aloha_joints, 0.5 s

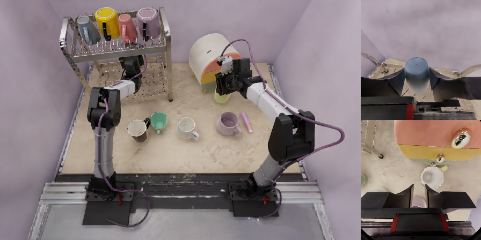R joints 11 100 78 -22 -9 -9, 453 -191 154, 66 29 -69, 41 -91 1, 33. L joints -9 137 99 37 -28 0, 671 274 157, 95 32 -3, 32 -95 -1, 64. Camera -114 10 858, 49 -1 -87, 0 -100 1
[-0.163, 2.387, 1.723, 0.651, -0.490, 0.003, 0.72, 0.193, 1.744, 1.363, -0.387, -0.162, -0.158, 0.37]

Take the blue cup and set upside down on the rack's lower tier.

[-0.164, 2.408, 1.702, 0.698, -0.489, 0.004, 0.25, 0.188, 1.831, 1.340, -0.272, -0.166, -0.160, 0.38]
